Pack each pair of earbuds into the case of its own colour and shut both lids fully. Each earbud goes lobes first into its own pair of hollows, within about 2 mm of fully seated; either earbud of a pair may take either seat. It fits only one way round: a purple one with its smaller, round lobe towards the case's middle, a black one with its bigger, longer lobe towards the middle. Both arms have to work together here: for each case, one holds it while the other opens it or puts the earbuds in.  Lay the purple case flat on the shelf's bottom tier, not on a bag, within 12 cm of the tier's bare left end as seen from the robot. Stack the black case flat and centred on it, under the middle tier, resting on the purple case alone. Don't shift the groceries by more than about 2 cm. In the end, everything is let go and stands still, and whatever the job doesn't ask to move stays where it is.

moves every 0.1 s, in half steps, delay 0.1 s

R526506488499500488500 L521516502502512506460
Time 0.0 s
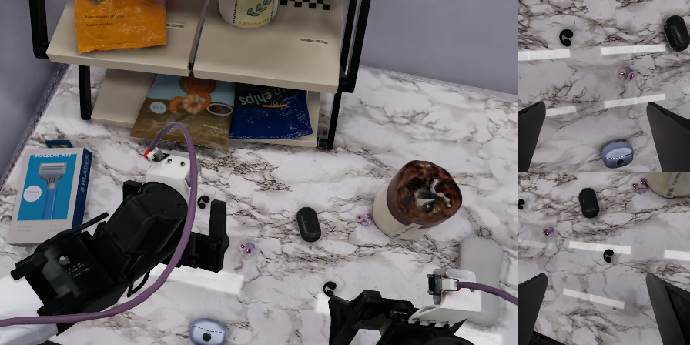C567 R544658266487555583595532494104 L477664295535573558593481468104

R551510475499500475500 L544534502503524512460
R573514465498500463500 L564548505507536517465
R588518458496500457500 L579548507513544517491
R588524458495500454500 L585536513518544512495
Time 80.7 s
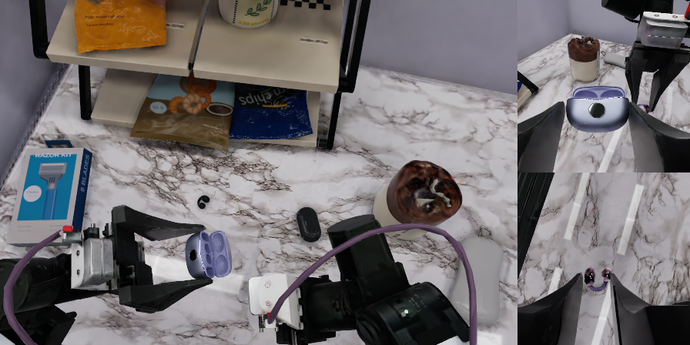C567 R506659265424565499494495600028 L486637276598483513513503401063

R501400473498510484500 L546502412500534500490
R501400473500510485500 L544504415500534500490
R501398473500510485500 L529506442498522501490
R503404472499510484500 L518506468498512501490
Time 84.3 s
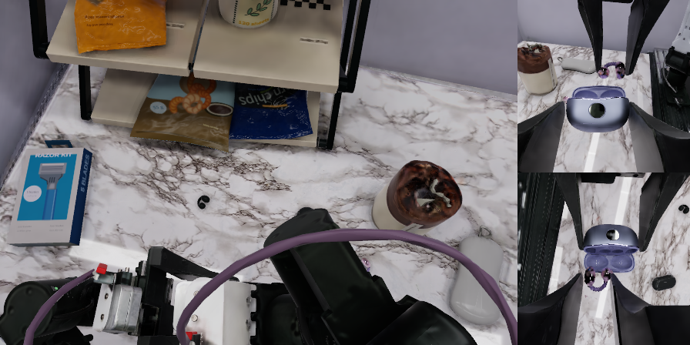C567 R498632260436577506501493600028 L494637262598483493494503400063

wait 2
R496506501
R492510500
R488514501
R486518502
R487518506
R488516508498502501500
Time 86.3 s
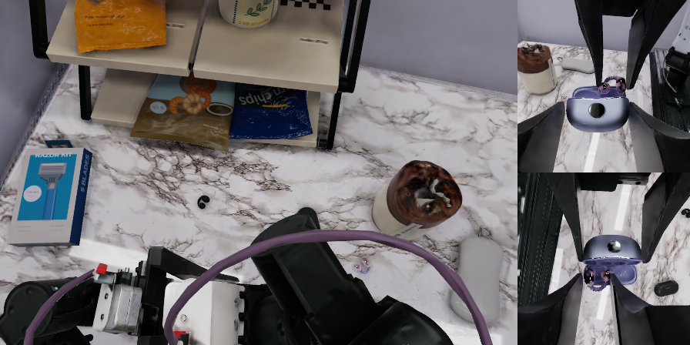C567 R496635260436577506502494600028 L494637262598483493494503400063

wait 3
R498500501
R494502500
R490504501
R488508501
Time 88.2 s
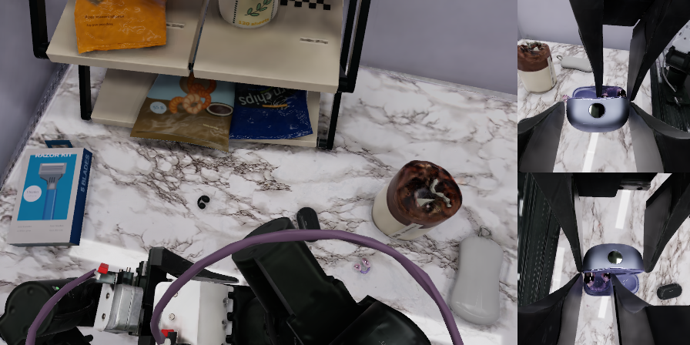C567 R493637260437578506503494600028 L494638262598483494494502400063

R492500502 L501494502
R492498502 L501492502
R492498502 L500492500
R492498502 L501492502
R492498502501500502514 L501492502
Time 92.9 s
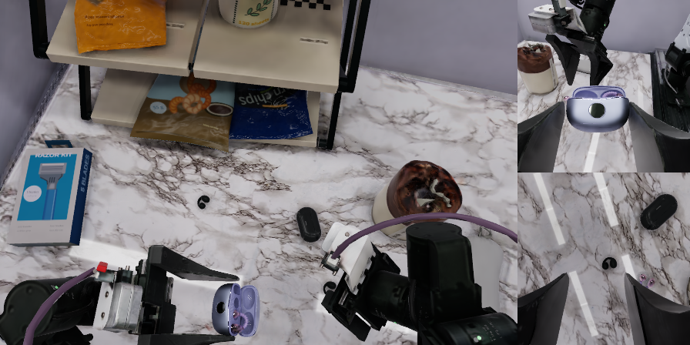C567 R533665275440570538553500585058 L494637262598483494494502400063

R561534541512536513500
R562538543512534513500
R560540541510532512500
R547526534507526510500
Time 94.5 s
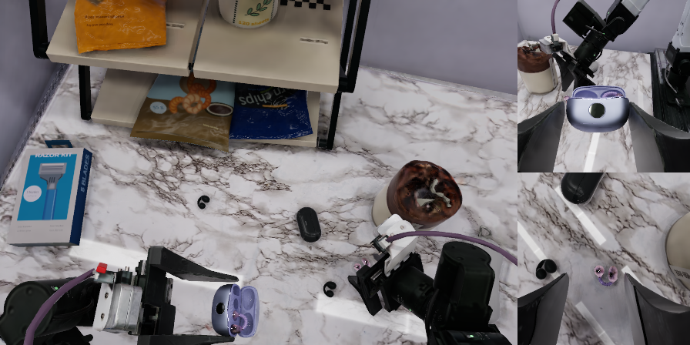C567 R549685286449560562578502562058 L494637262598483494494502400063

R523500500498506499500
R520500498498506499500
R518500497498506499500
R518500497498506499500
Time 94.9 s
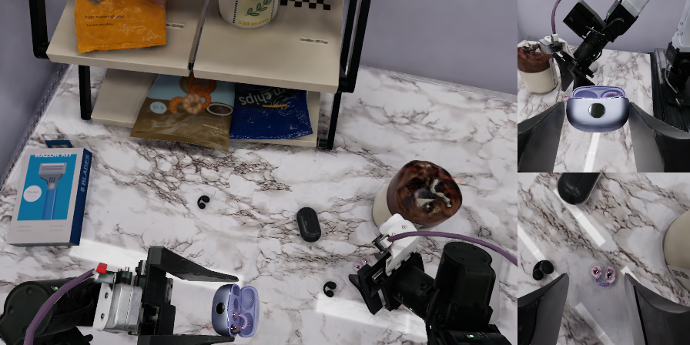C567 R550685287450559563579501562058 L494637262598483494494502400063

R518500497498506499500
R512500497
R507500496
R503500495
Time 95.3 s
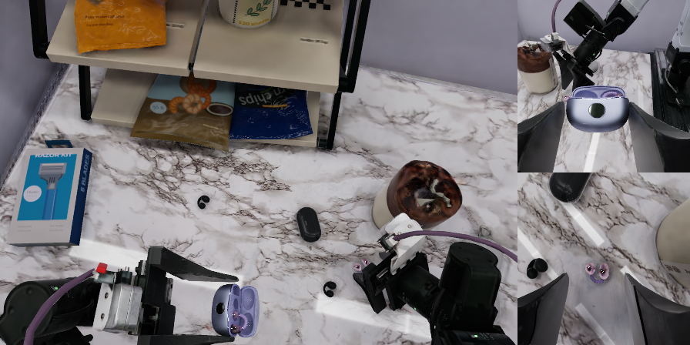C567 R552685287451559564580501560058 L494637262598483494494502400063

R501500496
R501498496
R499496498
R500496500
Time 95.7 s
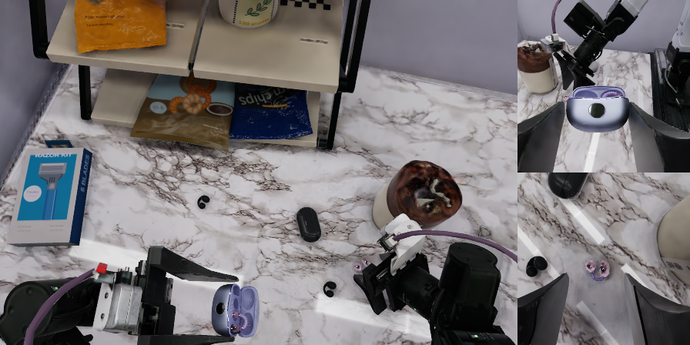C567 R552686286452561563580502560058 L494637262598483494494502400063

R500494500
R498496501
hold
hold
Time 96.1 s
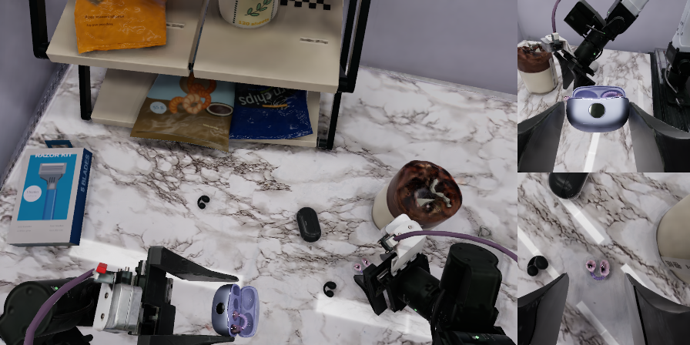C567 R552685286452560564580501559058 L494637262598483494494502400063

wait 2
R496510501500504500500
R492518502500510500500
R492524502500512500500
R492520509502512501500
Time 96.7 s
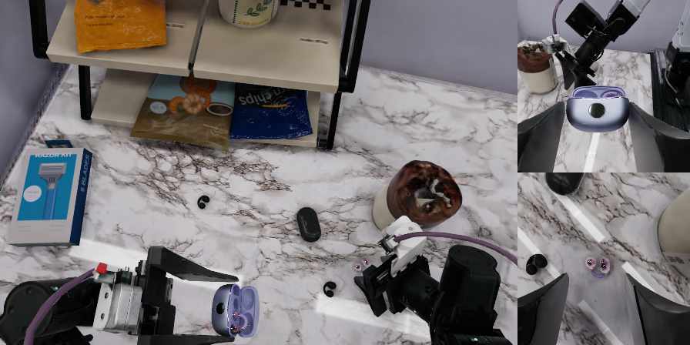C567 R552687285454561564582502557058 L494637262598483494494502400063

R494512514504510501500
R497514518504506501500
R497518518
R496524516
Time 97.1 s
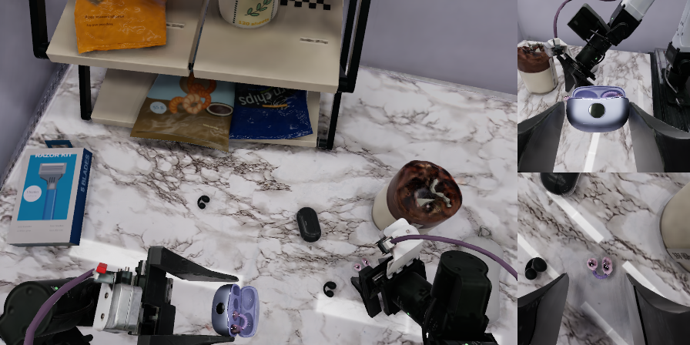C567 R552689285457561566585502553058 L494637262598483494494502400063

R496524514
R495518512
R494512510
R494508510
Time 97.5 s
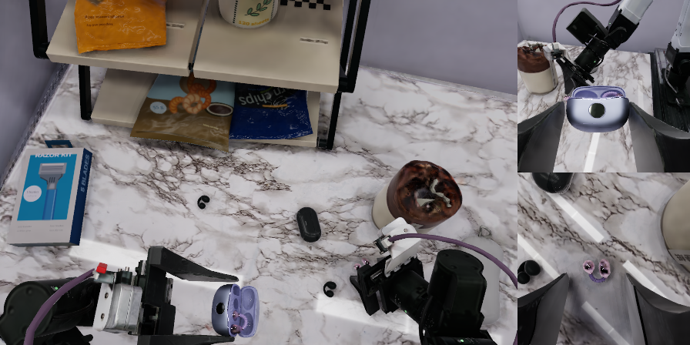C567 R552691286457561566585503553058 L494637262598483494494502400063

R494508508
R493508506
R495508504
R497504503
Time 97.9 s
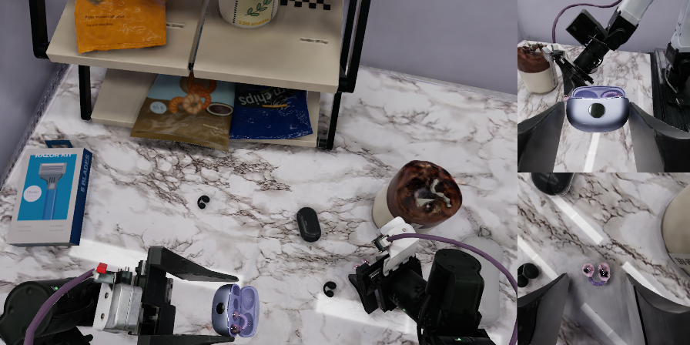C567 R551692287457561567585502553058 L494637262598483494494502400063

hold
hold
hold
hold
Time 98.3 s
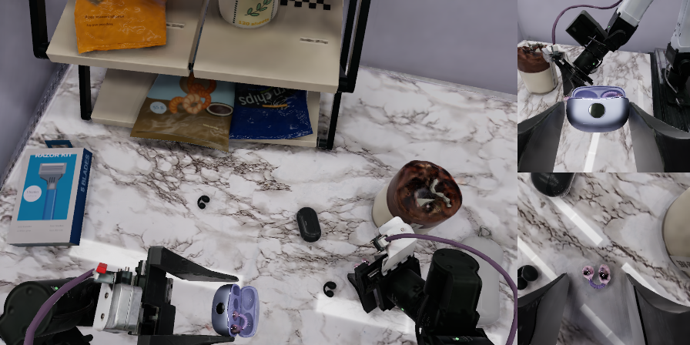C567 R551692287457560567585502553058 L494637262598483494494502400063

R498500499
R496500499
R496500499
hold
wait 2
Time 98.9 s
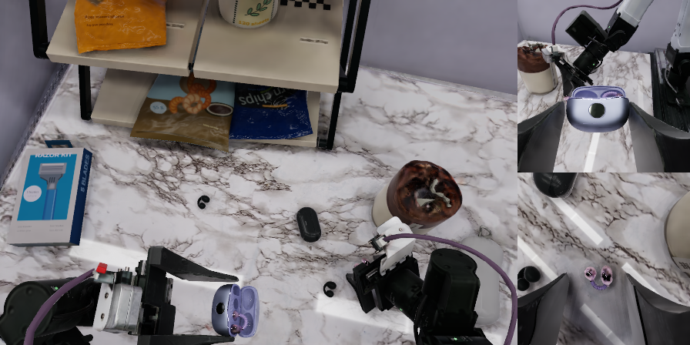C567 R551692287456560567584502553058 L494637262598483494494502400063

R502500499499500498495
R502500499499500498495
R500500500499500498490
R499500498500500500490
R499500498500500500490
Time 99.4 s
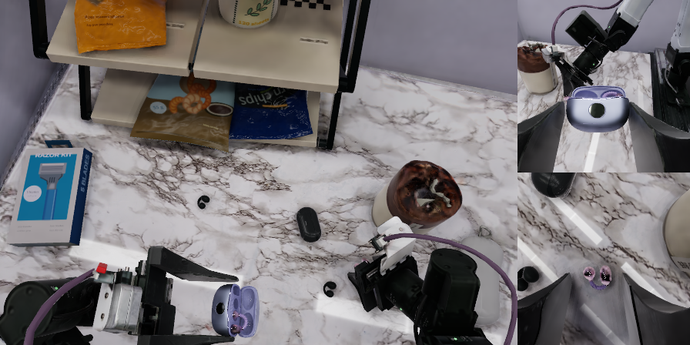C567 R551692287457560567585501553050 L494637262598483494494502400063

R499500498500500500490
R499500498500500500490
R499500498500500500490
R499500498500500500490
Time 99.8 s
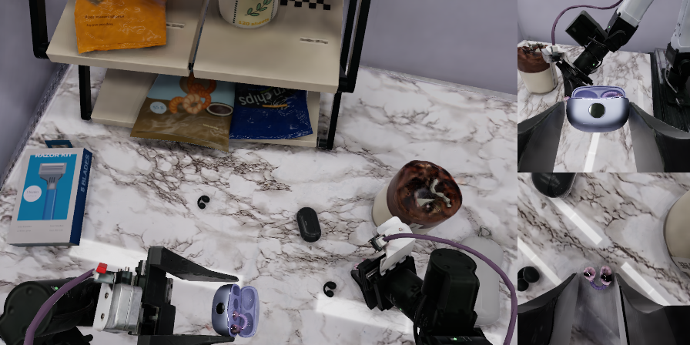C567 R551692287457561567585501553036 L494637262598483494494502400063

R499500498500500500490
R499500498500500500490
R499500498500500500490
R499500498500500500495
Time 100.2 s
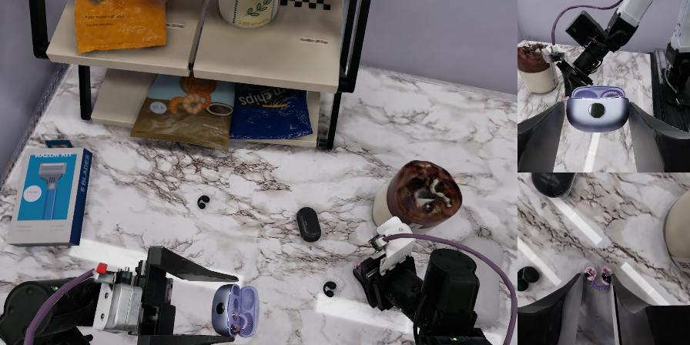C567 R551692287457560567585501553028 L494637262598483494494502400063

R499500498500500500495
R499500498500500500495
R499500498498500501505
hold
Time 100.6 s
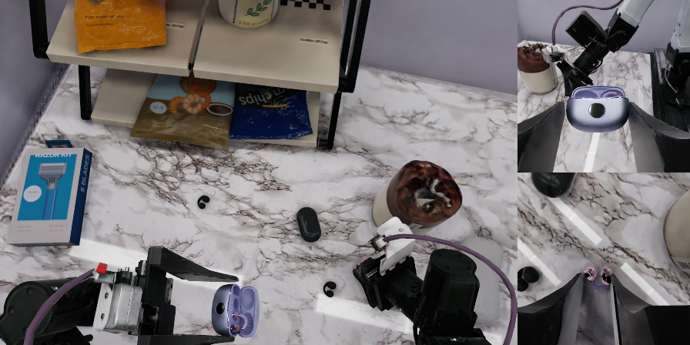C567 R551692287457560567585501553028 L494637262598483494494502400063

hold
R499482498
R499464498
R493438496498496501500
R488416501500492500500
R462390498499476498500
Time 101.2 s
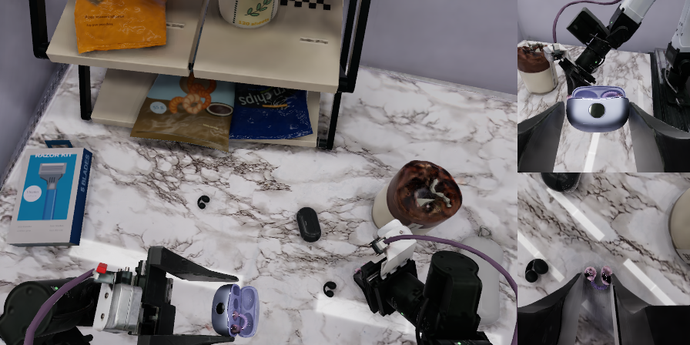C567 R550689285457562565584503553028 L494637262598483494494502400063

R440378486495462497500
R420380469489450497500
R412386452484444496500
R413396442480442495500
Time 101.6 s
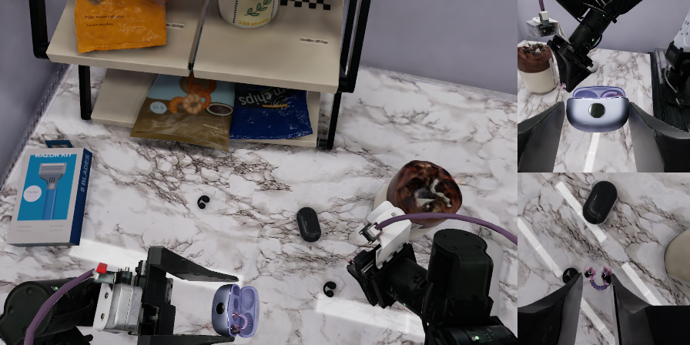C567 R542670286449563559576501565028 L494637262598483494494502400063

R413400435477440494500
R415398435479440493500
R417402434479440493500
R418414432477440492500
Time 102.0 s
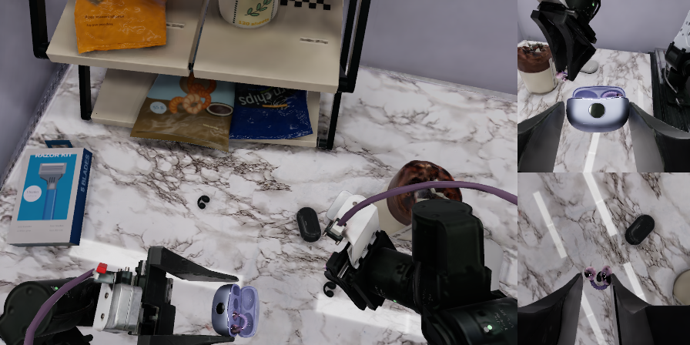C567 R528652281438567540556502583028 L494637262598483494494502400063

R420416431474440491500
R420416431476440488500
R421416433478440488500
R434438436478450490500
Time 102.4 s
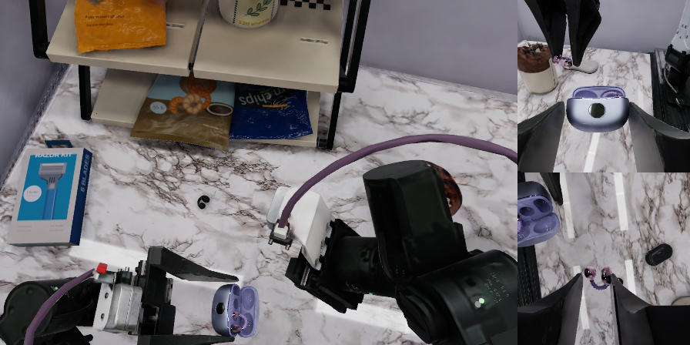C567 R513636276434572518531504595028 L494637262598483494494502400063

R450464441479460491500
R469486449479472493500
R476492459484478494500
R482492474489484499500
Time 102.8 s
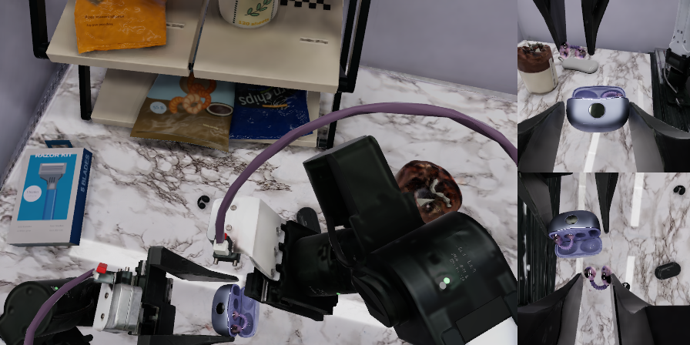C567 R504629269436577501512509599028 L494637262598483494494502400063

R485500483492488502500
R487508491494492502500
R484514496495494504500
R480518497495494504500
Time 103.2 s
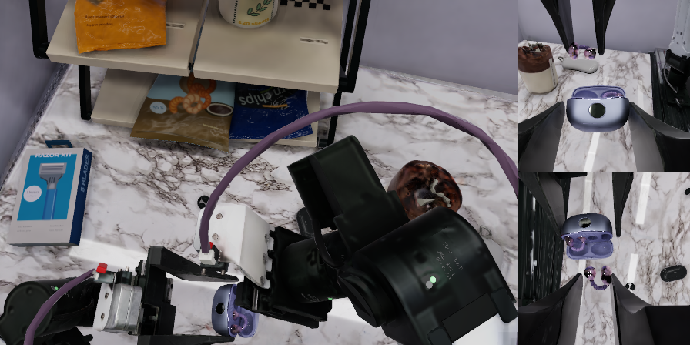C567 R502629268437578498510511599028 L494637262598483494494502400063

R479520500495494504500
R478516504500496506500
R479510508500496506500
R483508507500498506500
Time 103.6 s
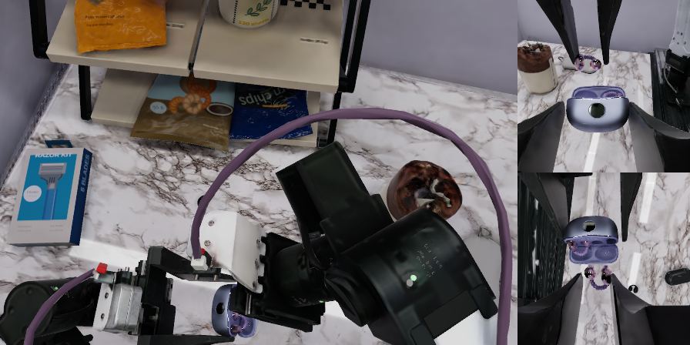C567 R501632266438578495508513599028 L494637262598483494494502400063

R488494508502498508500
R488494508502500508500
R489496505500498506500
R490496503500498506500
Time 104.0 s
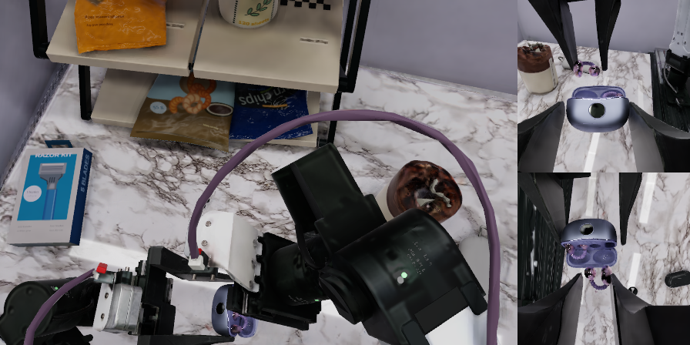C567 R500633267438578495508512599028 L494637262598483494494502400063

R492496502
R492496502
R494496502
R496498501
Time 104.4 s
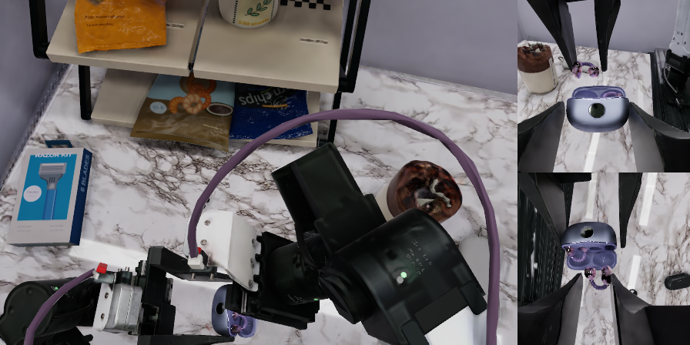C567 R499632267436577495507513599028 L494637262598483494494502400063

hold
hold
hold
hold
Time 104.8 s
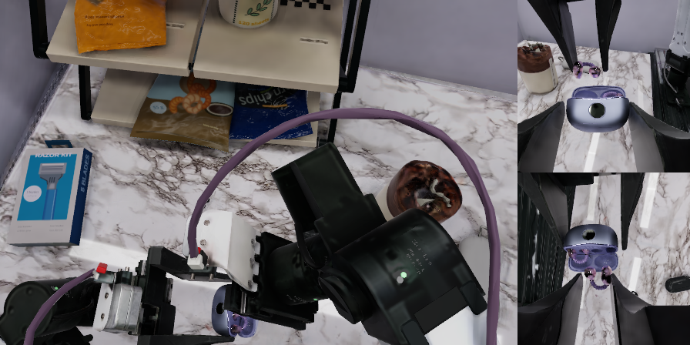C567 R499632267436576494507513599028 L494637262598483494494502400063

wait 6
R497502503
R492508502
R488514503500498500500
R487518504
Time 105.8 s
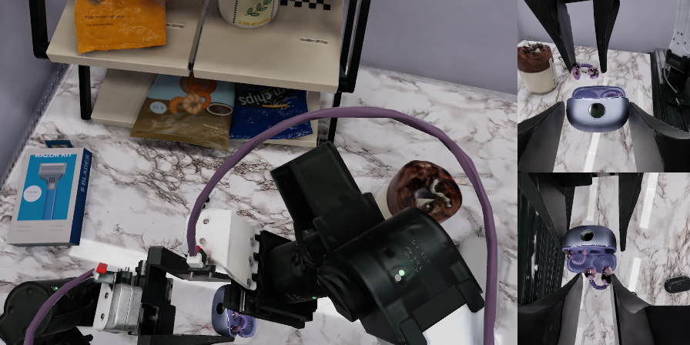C567 R499632267435576495507512599028 L494637262598483494494502400063

R490520501
R489524497497496497500
R489526497497496497500
R490526494495496497500
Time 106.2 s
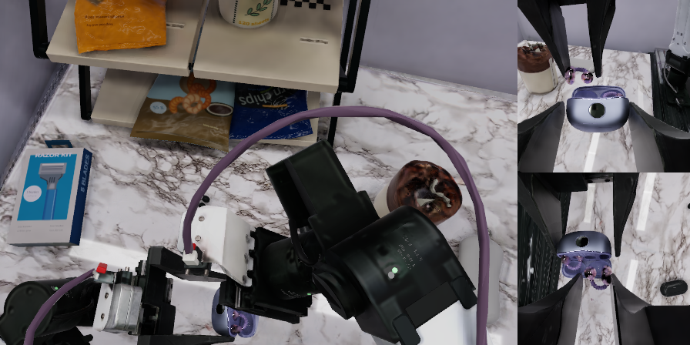C567 R497633269435576495506511599028 L494637262598483494494502400063

R494524493495498497500
R498520494
R500518492
R500514492
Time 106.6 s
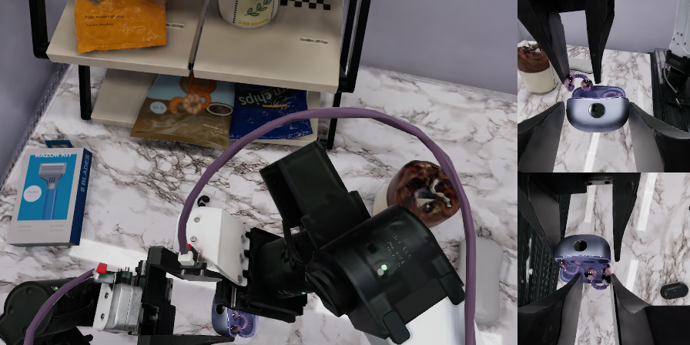C567 R496634269435576495505511599028 L494637262598483494494502400063

R500514492
R500510492
R498504494
hold
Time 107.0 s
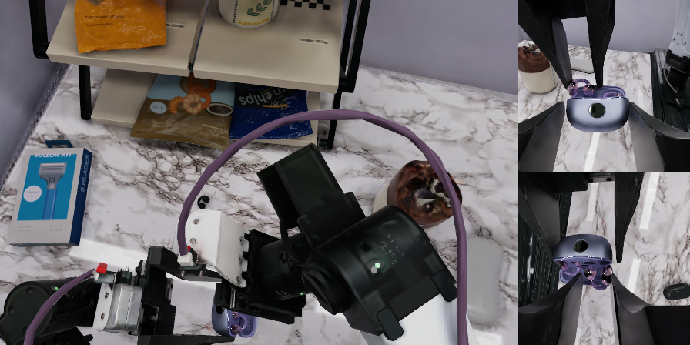C567 R496636268436576493505513599028 L494637262598483494494502400063

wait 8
R498500499
R496502499
R492504500
R489504499
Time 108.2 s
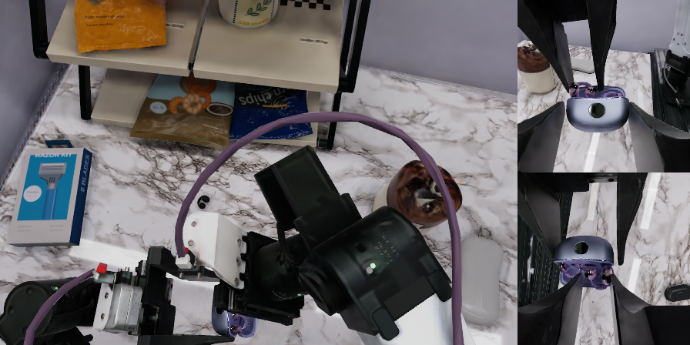C567 R496637268436576493504513599028 L494637262598483494494502400063

R490504501
R490508501
R490508503499504498500
R488508503
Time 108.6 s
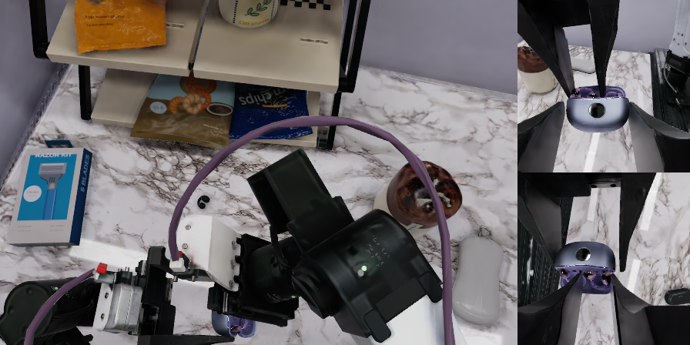C567 R494637267436576492503513599028 L494637262598483494494502400063

R490504503
R492504502
R492504502
R492504502
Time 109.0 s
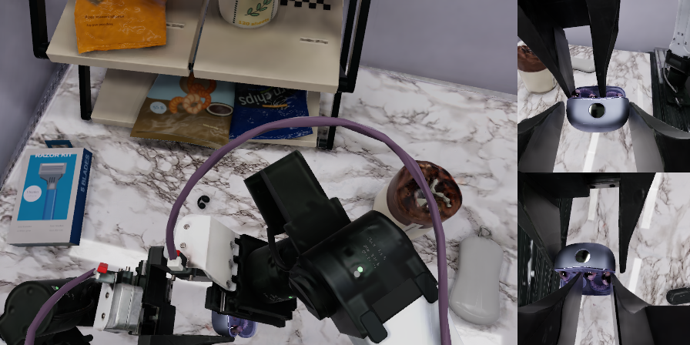C567 R494638267436577493505514599028 L494638262598483494494502400063

R492502502
R492500502 L500496500
R492500502 L500496500
R492500502 L500494500
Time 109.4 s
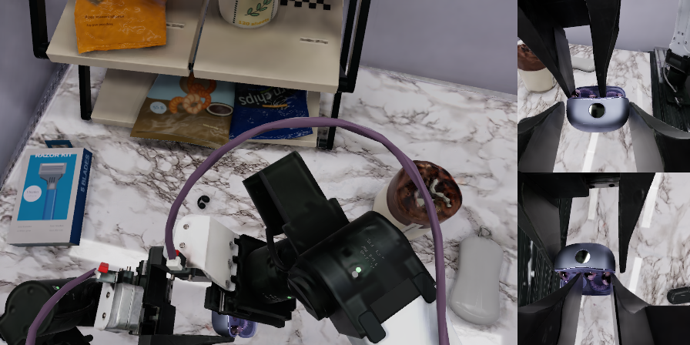C567 R494638267437577493506514599028 L494638262598483494494501400063

R493500504 L500494500
R493498504 L500494500
R492498502 L500494500
R492500502 L500494500
R495498504 L500494500
R495498504503500503514 L500494500
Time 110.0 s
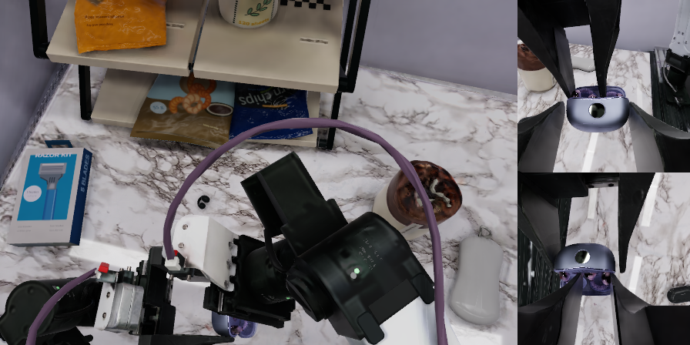C567 R494638267437577493506514599028 L494638262598484494494501400063

R497496505503500503505 L500494500
R497496505 L500494500
R498496507503498503495 L499494498
R497496505 L499494498
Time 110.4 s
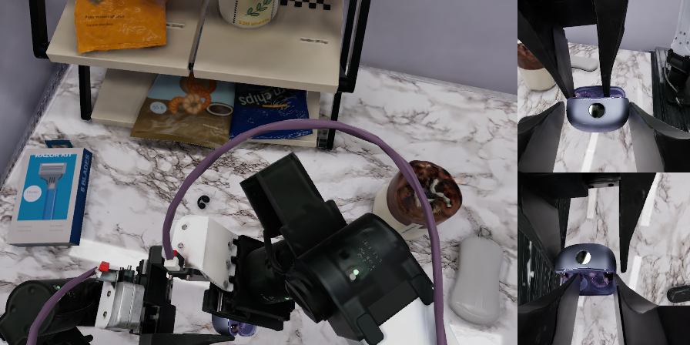C567 R494638267437578494507513599033 L494638263599484495495501400063

R497496503 L499494498
R499496502 L499494498
R499496502 L499494498
R499496502 L499494498
R499496502 L500494500
R502492501 L500494500
R507488502 L500494500
R511484501 L500494500
R515480500 L499494498
R518478499 L501496498
R524476497
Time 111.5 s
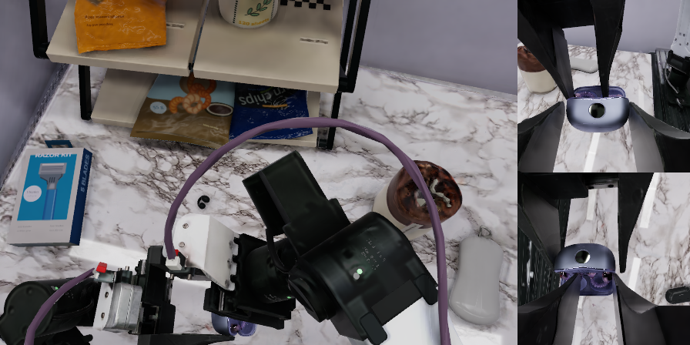C567 R494637268436577494506513599033 L494637262598482495495502400063

R528476496
R532476495 L502508499
R537482492500504500500 L502510501495500505490
R547496489501506502500 L502510506495498505490
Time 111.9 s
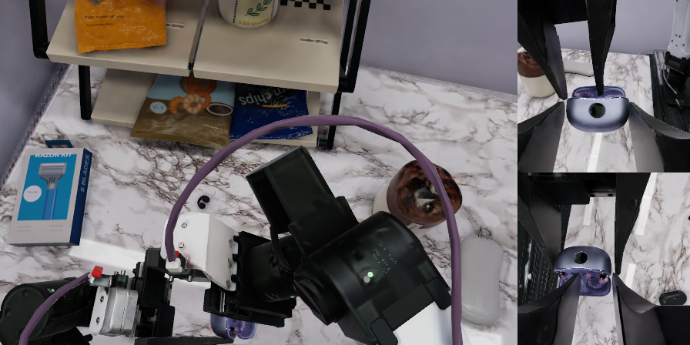C567 R493634268433574495503510599033 L493636262598481493493505400063

R551502483503508503500 L502510508495498505490
R551496483508508506500 L502510506495498504490
R539488491509506504500 L502510506495498504490
R530488498507504502500 L501508504
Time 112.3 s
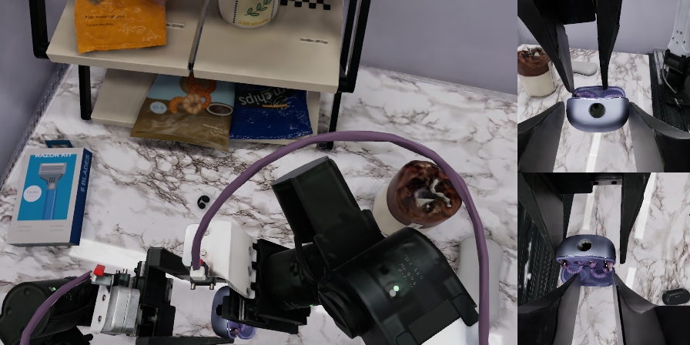C567 R497634267430571497504508600033 L494636262598482492493504400063

R525496499 L501508504
R527506499496506493500 L501506504
R530508496495506491500 L499504502
R529508494495506491500 L499502502
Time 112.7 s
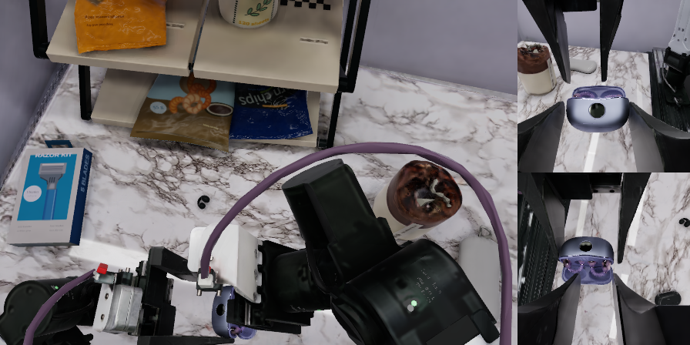C567 R496632267428569499503504600033 L494637262598483493493503400063

R529508492495506491500
R524508489493504491500
R518506489496504493500
R512504492498502494500
